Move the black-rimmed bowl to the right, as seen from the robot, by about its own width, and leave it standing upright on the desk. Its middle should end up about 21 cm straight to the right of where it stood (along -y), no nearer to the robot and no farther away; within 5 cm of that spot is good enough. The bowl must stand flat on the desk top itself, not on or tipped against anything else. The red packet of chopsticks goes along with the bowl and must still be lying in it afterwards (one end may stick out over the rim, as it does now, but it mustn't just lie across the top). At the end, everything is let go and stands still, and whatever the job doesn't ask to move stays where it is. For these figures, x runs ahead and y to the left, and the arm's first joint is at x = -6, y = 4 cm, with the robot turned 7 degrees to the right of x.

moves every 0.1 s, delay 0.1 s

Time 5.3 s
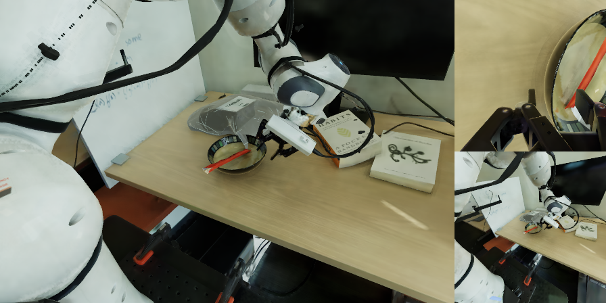C535 R517634427449584521424445535050e487497354

R499514506500501496500
R499513505500501496500
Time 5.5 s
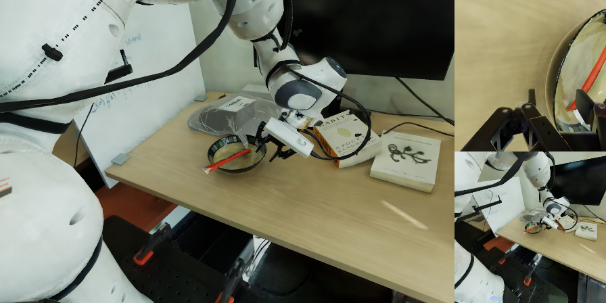C535 R516636428449584521424445535050e487497354

R499513505501501496500
R499513505501501496500
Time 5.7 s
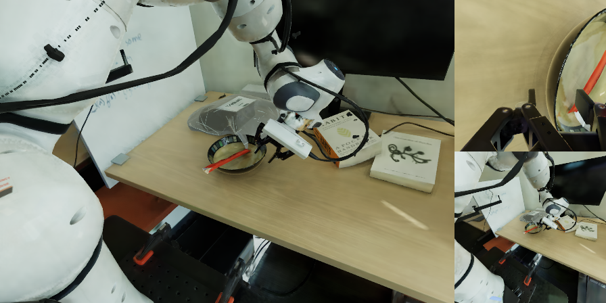C535 R515637428450584521424445535050e487498355

R499513504500500497500
R500512503500500497500
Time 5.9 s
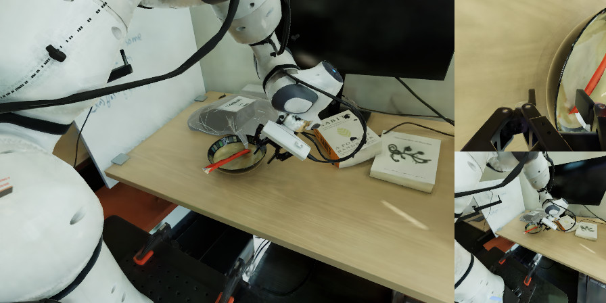C535 R514638429450584521424445535050e487499355

R502509503500500497500
R503507503500501496500
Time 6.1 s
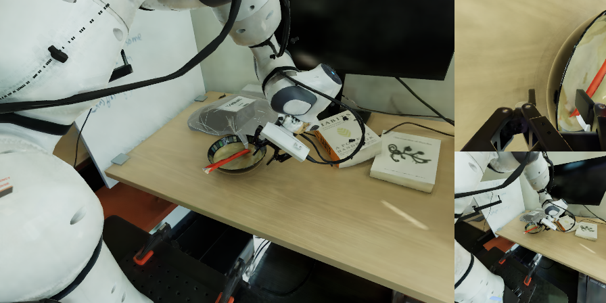C535 R514640429449584521424445535050e487499355

R504505503500501496500
R504504502500501496500
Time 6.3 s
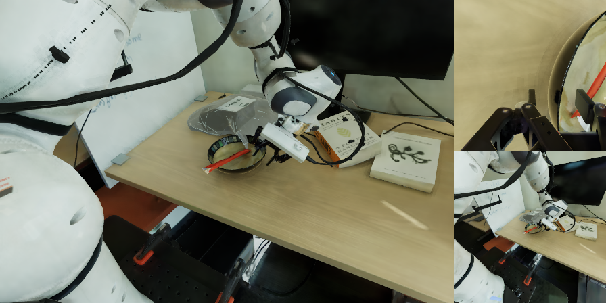C535 R514640429449584521424445535050e487500356

R503504502500501496500
R503504502500501496500
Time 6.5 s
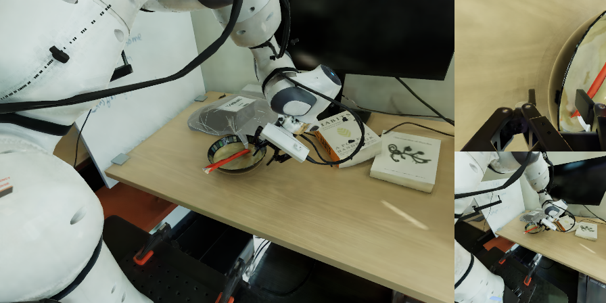C535 R514640429450584521424446535050e487500356

R501504501
R500503499
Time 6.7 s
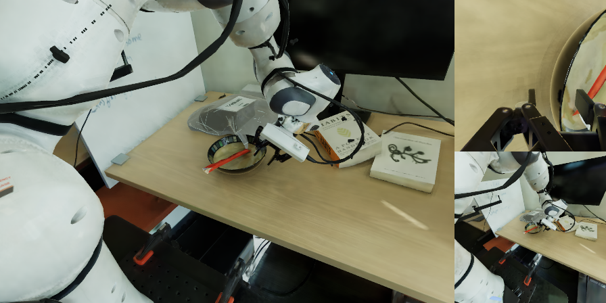C535 R515640430452585522423447535050e487500356

R499501498
R499500497
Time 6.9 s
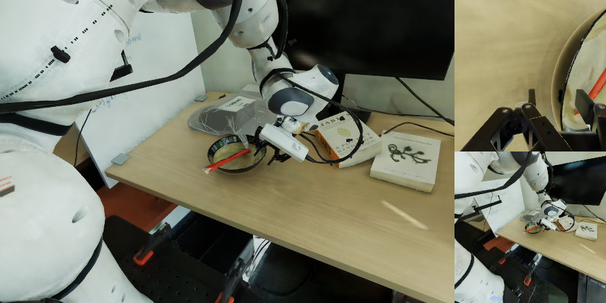C535 R515641430452585522422448535050e487500356

R499499496
R499498497
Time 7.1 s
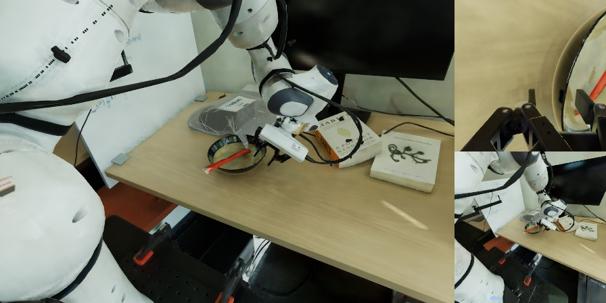C535 R515641430453585522422448535050e487500356

R500498497
R500497498
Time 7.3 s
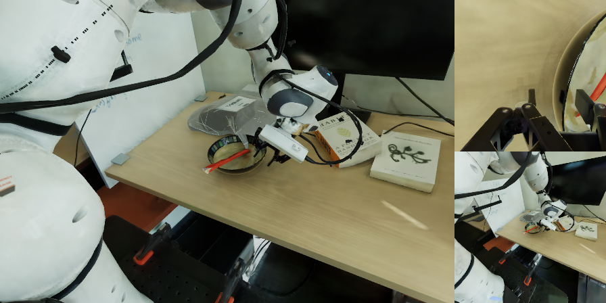C535 R515642430453585521422448535050e487500356

R500497499
R500497499
R500497499500500500460
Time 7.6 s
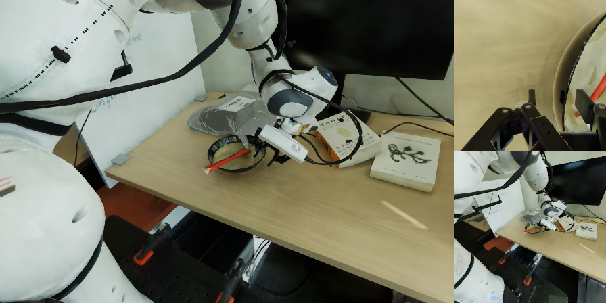C535 R515642430453585521422448535050e487500356

R500497499500500500460
R500498499500500501460
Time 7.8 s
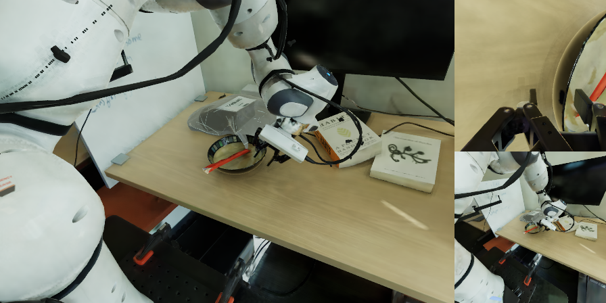C535 R515641430453585522422448535037e486500356

R500498499500500501463
R499499499500500501473
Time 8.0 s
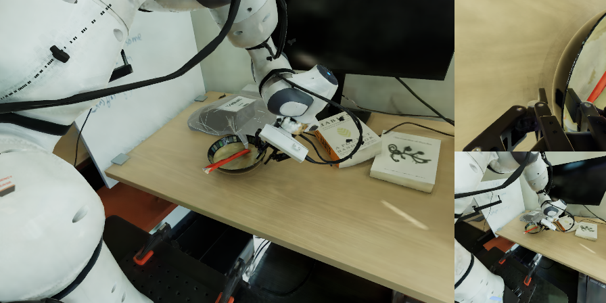C535 R515641430453585522422448535018e486500356

R499500499500500501483
R499500500500499501492
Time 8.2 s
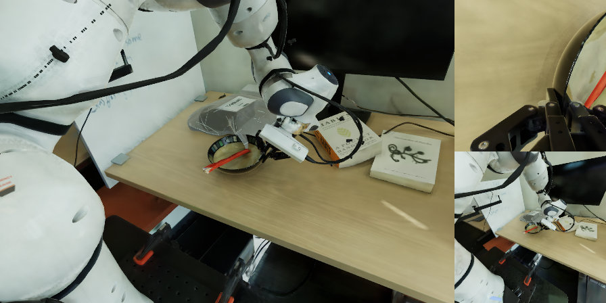C535 R515641429453585522422448536008e486500356

R499500500500499501492
R499500500500499501492
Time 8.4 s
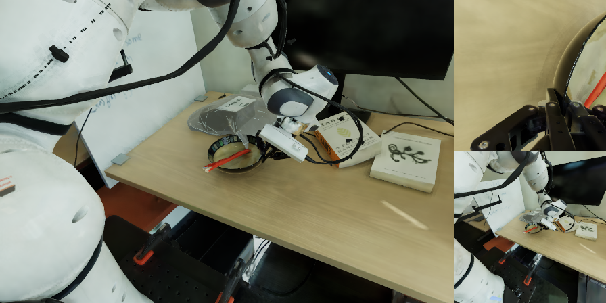C535 R515641429453585522422448536008e486499356

hold
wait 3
R503495496
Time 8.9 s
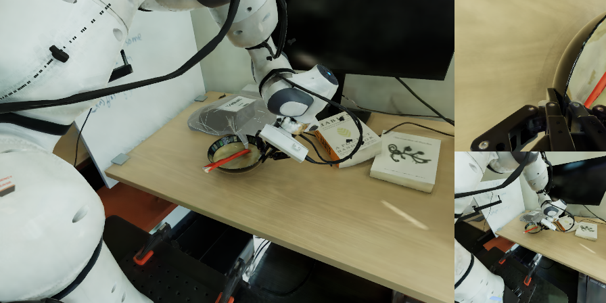C535 R514641429452585521422448535008e486499356

R506489492
R510487489
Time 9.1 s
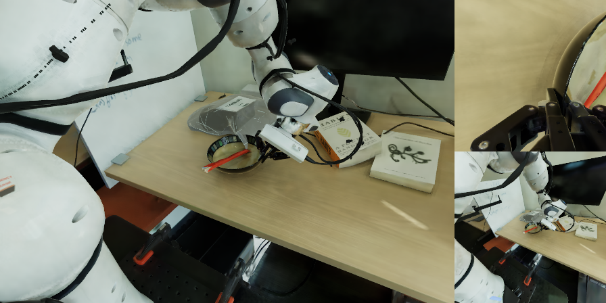C535 R515641429452585521423447535008e487499356

R511485487
R509485487
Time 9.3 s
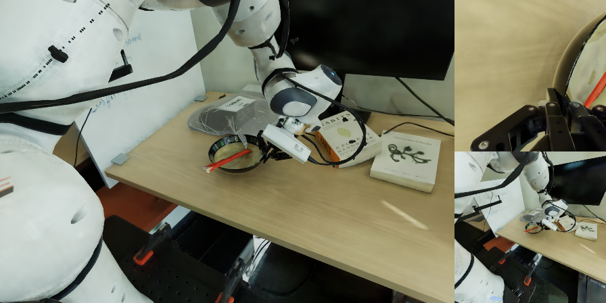C535 R517639427452585522423447535008e487499355

R507487487
R504488488
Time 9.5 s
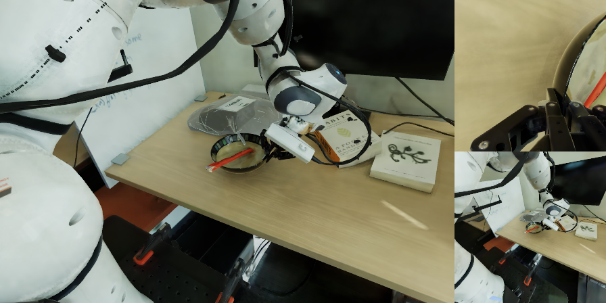C535 R518638426452585522423447535008e488498354

R503489489
R503489489
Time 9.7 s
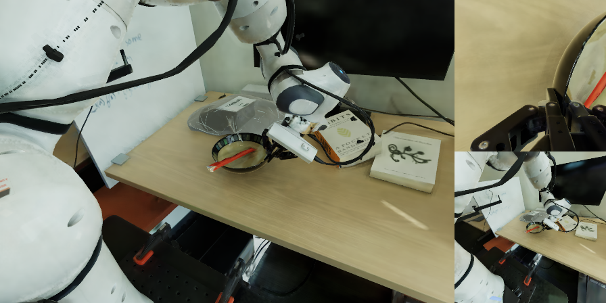C535 R519637425452585523423447535008e488497353

R504489489
R502491491
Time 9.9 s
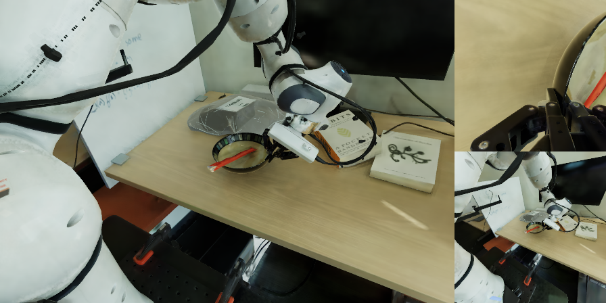C535 R520637424452585522423447535008e488497353

R501492493
R500493494
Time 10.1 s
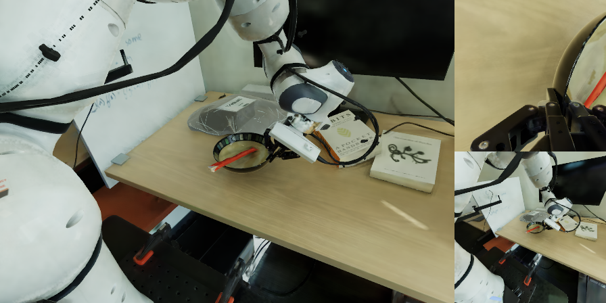C535 R520636423452584523423447535008e488496353

R499494495
R499494496
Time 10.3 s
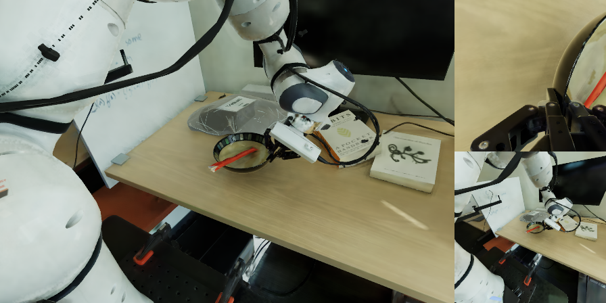C535 R520636423452585522423447535008e488496352

R499495497
R499496498
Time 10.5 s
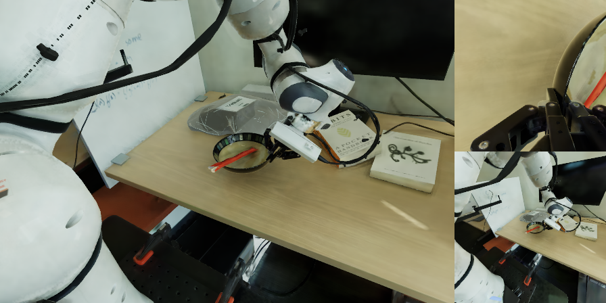C535 R520635423452585522422447534008e488495352

R500498499
hold
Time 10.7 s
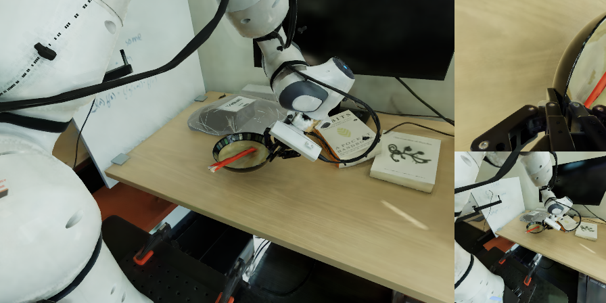C535 R520635422452585521422447534008e488495352

hold
hold
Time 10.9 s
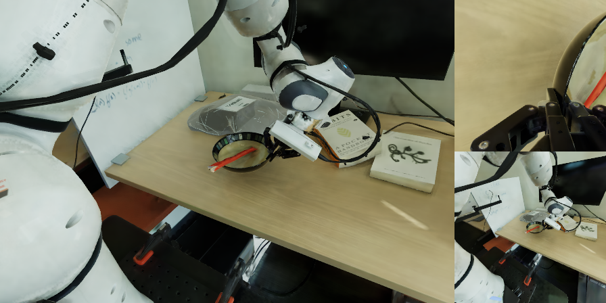C535 R520634422452585521422447534008e487495352

hold
R512499497
R523496492
R536495488
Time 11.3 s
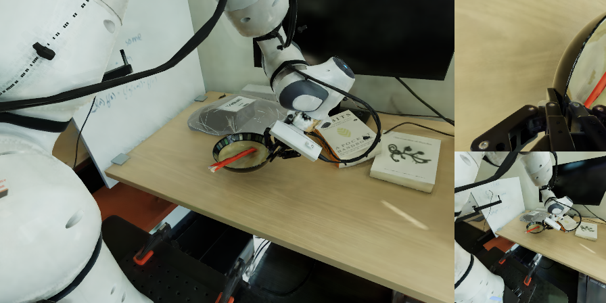C535 R521635421452585521422448535008e488495351

R546495488
R547496490
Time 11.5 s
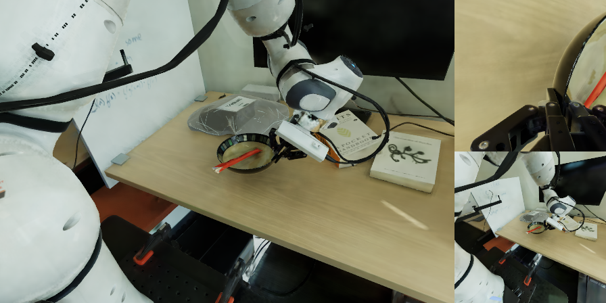C535 R527633418452585521422448536008e490495350

R549501492
R549506493
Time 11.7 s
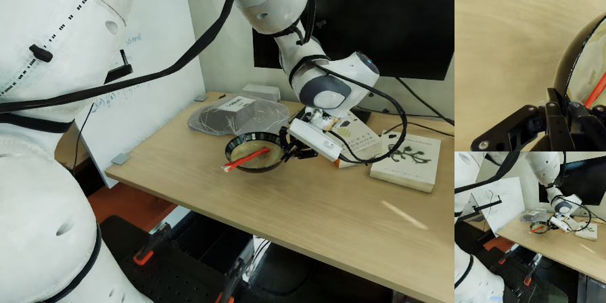C535 R534631415452585521423448536008e492495348

R546510495
R547513495
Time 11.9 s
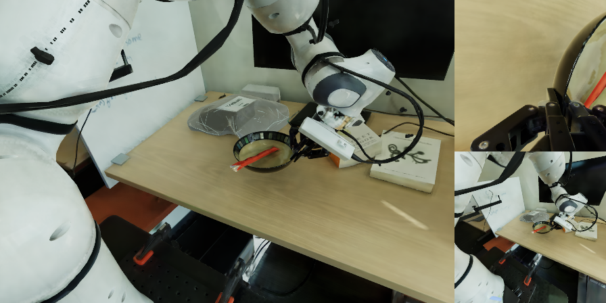C535 R540630412452585521423448537008e495497347

R549515494
R548515495
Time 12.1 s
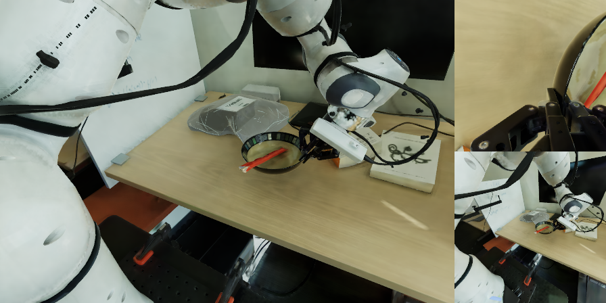C535 R547630410452585521423448537008e497500346

R544518497
R537520499502498499492
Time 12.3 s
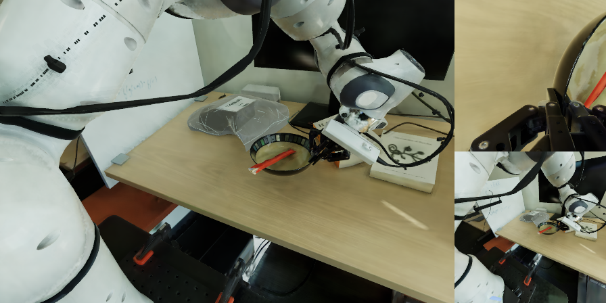C535 R553631408452585521424448538008e500503345

R530522502502497499492
R524521504502497499492
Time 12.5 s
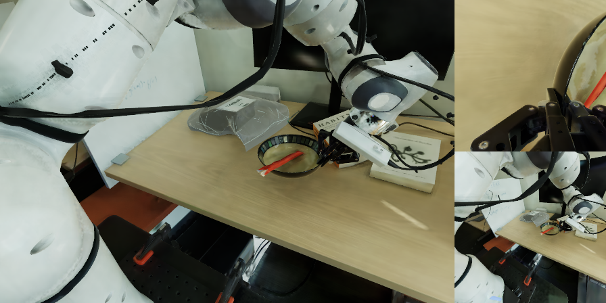C535 R557633407452585522424448538008e503506345

R517517506502497500492
R513517507502497500492
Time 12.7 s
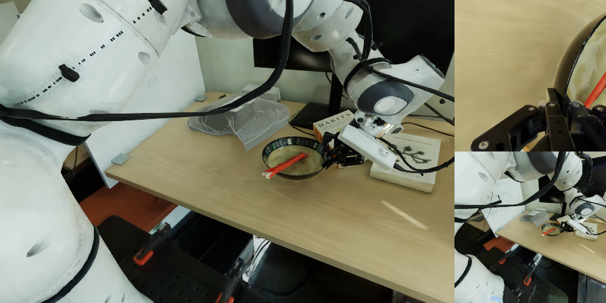C535 R560634406452585522424448538008e504509345

R510517507502497500492
R509518506502497499492
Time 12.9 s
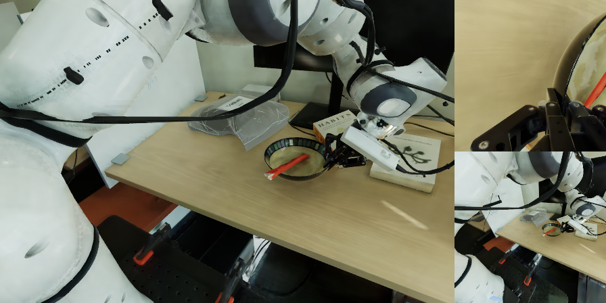C535 R560635406452585522424448538008e504510345

R508519506501497499492
R507518506502497499492
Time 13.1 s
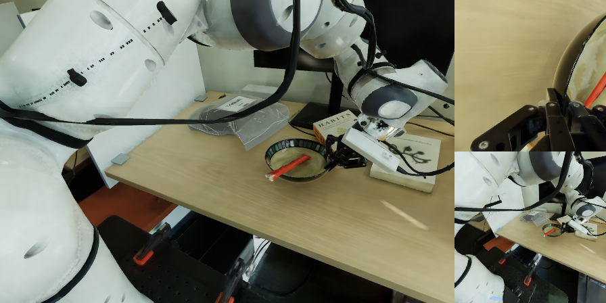C535 R561637406452585521424448538008e505512345

R507517506502497499492
R506517506502497499492
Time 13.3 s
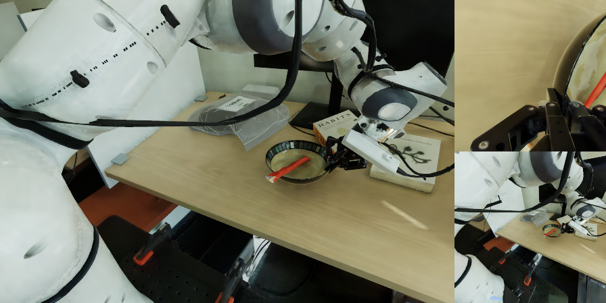C535 R561638406452585521424448538008e505513345

R506515506502497499492
R506513507502497499492
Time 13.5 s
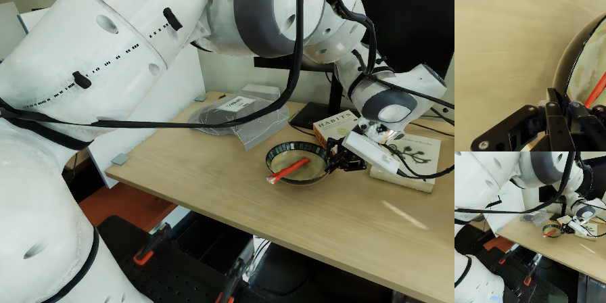C535 R561639406452585521424448538008e506514345

R505511507502497499492
R505509507502498499492
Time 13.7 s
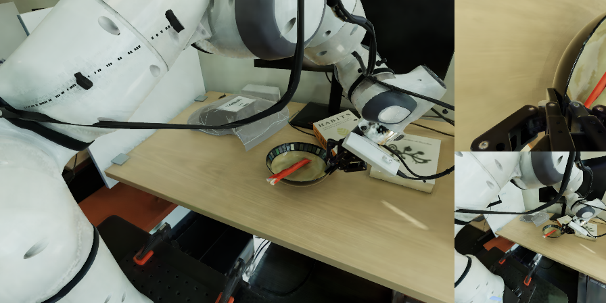C535 R561640406452585521423448538008e506514345

R505509506502498499492
R504509506502498499492
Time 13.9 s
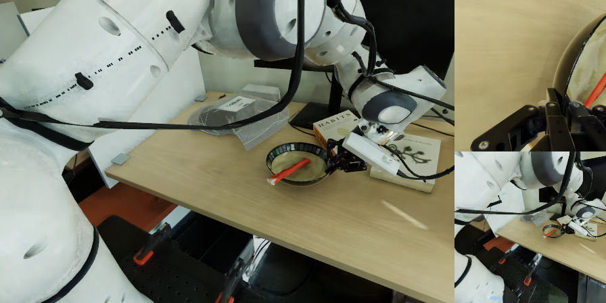C535 R562640406452585521423448538008e506515345

R504508506502498500492
R503507505
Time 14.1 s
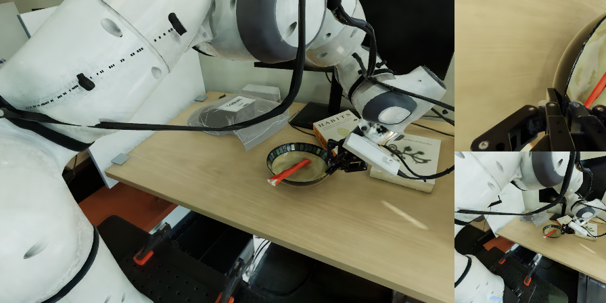C535 R562641407452585521423448536008e506516345

R502504504
R501504503
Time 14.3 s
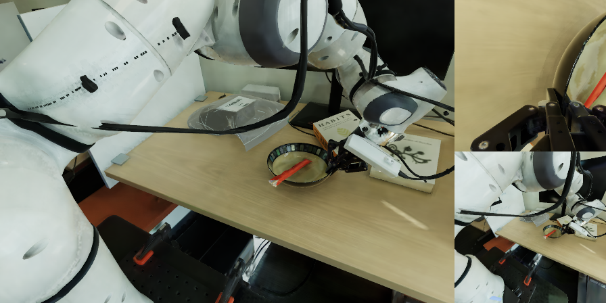C535 R562641407451585521423447535008e507517345

R500503503
R500503503
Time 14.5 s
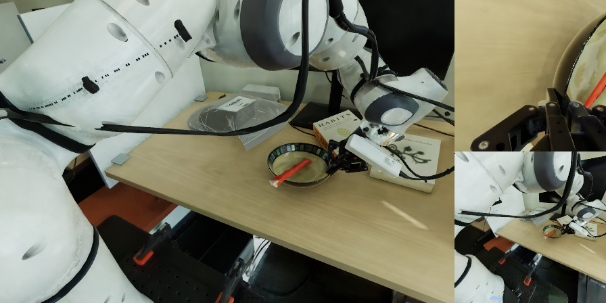C535 R563641407451585521423447535008e507517345

R500503503
R500503503
R500503503
R500503503
R500503503
R500503503
R500503503
R500503503500501499540
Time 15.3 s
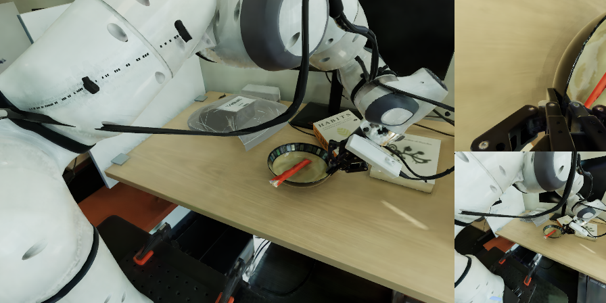C535 R563641407451585521423447535008e507518345

R500503503500501499540
R500503503500501499540
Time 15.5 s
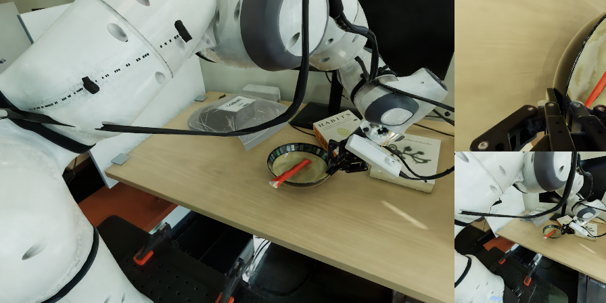C535 R562642408451585521422447534019e507518345

R501500500500501499531
R502496498500501500522
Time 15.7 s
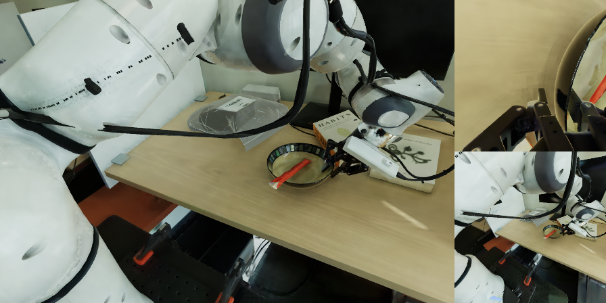C535 R562643408452585521422447534037e507519346

R501494498500501500513
R501494497
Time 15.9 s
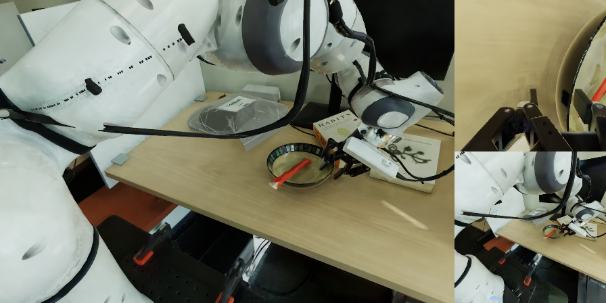C535 R562643409452585522422447535050e507519346

R500495496
R500495496
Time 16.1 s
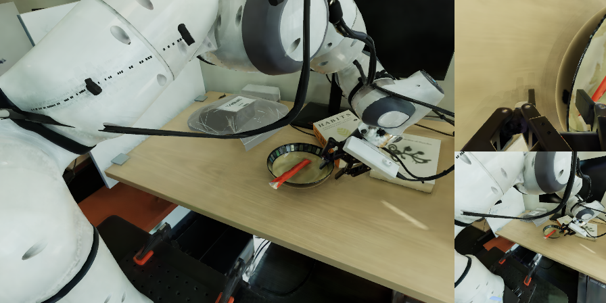C535 R563643409452585522422448535050e507519346

R499496497
R497496498
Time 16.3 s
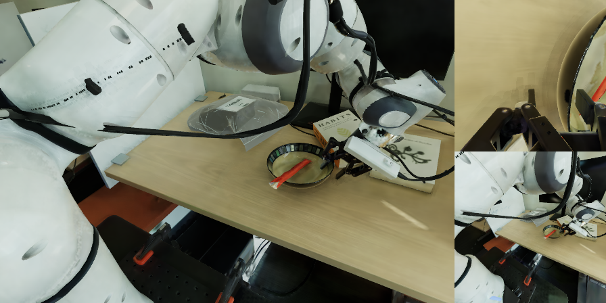C535 R563642408453585522422448535050e507519345

R496497498
R495498498
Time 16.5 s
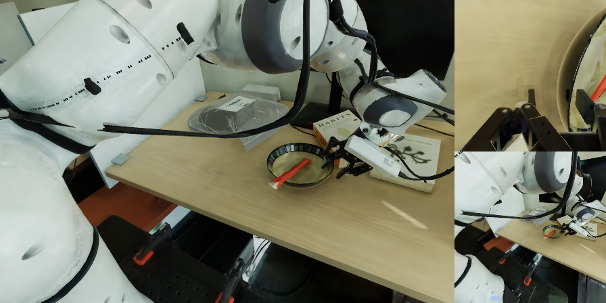C535 R564642408453585522422448535050e507518345

R495499498
R500491496
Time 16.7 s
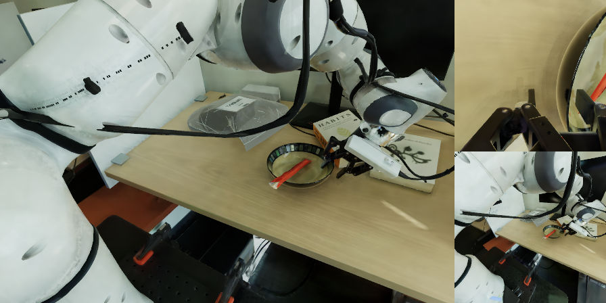C535 R563642408453585522422448535050e507518345

R506482494
R514464491
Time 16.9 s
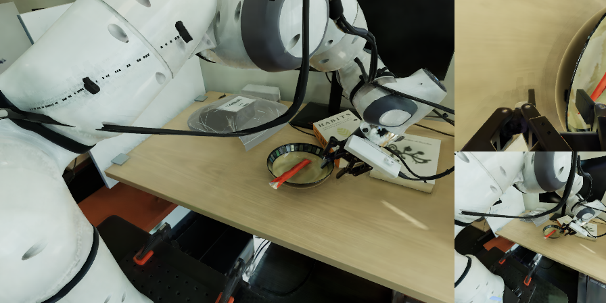C535 R564641408453585522422448535050e507517345

R520449488
R522438487
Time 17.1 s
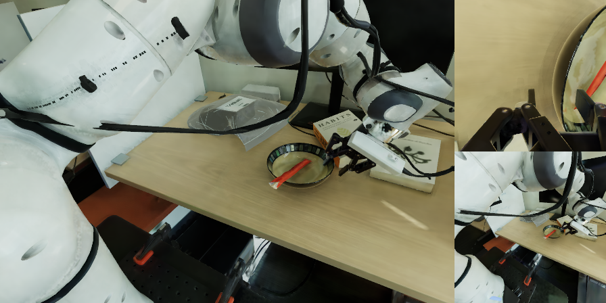C535 R566635407453585523423447535050e507514344

R522433488
R515453490
